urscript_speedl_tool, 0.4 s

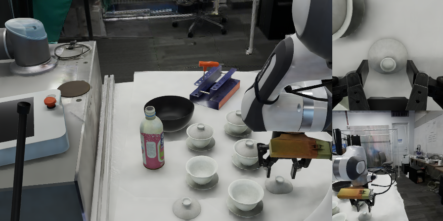R 282 690 719, 0 100 1, 100 0 -9, 58. Camera 732, -2 55 83, 100 4 0

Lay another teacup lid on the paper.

speedl(in_tool([0.091, -0.080, -0.088, 0.02, 0.00, -0.11]), a=5)
rq_move(1)
